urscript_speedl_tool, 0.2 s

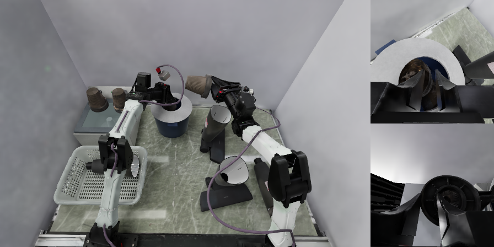R 132 494 633, -37 -22 90, -23 96 14, 31. L -51 657 687, 74 39 55, 67 -32 -67, 22. Camera 867, 2 78 63, 100 -2 0

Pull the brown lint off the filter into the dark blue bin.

speedl(in_tool([0.000, 0.000, 0.000, 0.00, 0.00, 0.00]), a=5) # right
rq_move(255) # right
speedl(in_tool([0.003, -0.001, -0.002, -0.01, 0.01, 0.03]), a=5) # left
rq_move(190) # left
